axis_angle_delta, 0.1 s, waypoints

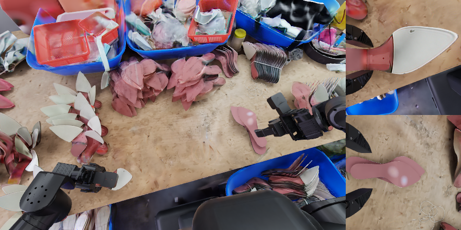R 340 -372 114, 30 5 -95, 28 -96 4, 75. L 294 377 61, 0 0 -100, -93 36 0, 50. Camera 159 80 856, 41 -9 -91, -22 -97 -1

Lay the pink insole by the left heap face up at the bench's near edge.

right position: -0.1 0.0 0.0; rotation: -0.89 0.46 0.02 0.1; gripper: 7.4
left position: 0.0 -0.6 0.0; rotation: 0.04 -0.02 1.00 1.9; gripper: 3.2
